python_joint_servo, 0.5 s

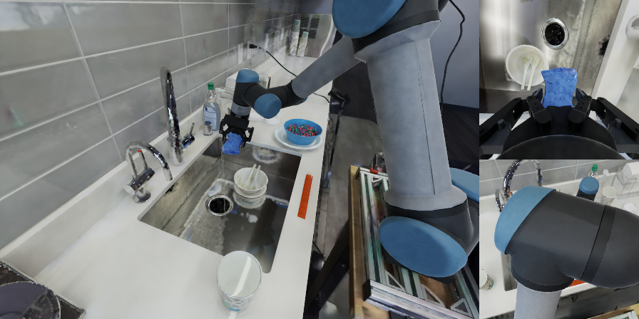R joints -213 -55 101 -144 -86 -135, 628 -225 206, 16 -1 -99, 96 21 16, 71. Camera 317 475 698, 30 -74 -60, -91 -40 4
arm.servo_j([-3.718, -0.966, 1.762, -2.510, -1.492, -2.357])
arm.gripper.move(0.071)

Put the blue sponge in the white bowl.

arm.servo_j([-3.717, -0.989, 1.815, -2.568, -1.516, -2.310])
arm.gripper.move(0.032)
